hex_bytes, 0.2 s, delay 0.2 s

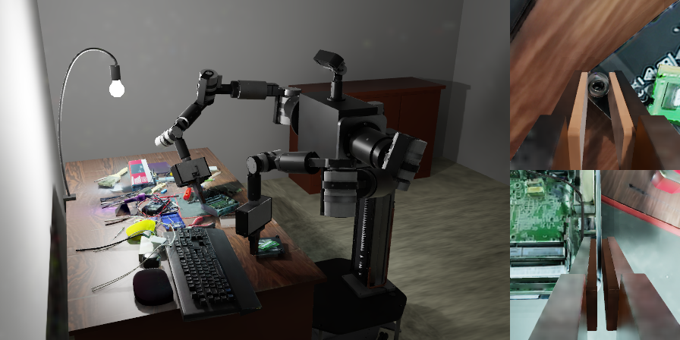R -205 780 1790, 38 82 -43, -75 0 -66, 3. L -3 795 1428, 0 100 0, 56 0 83, 11. Camera 824, 0 34 94, 100 0 0

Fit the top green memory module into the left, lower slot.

800800800800800800FFF87C7EC809801801977FFF
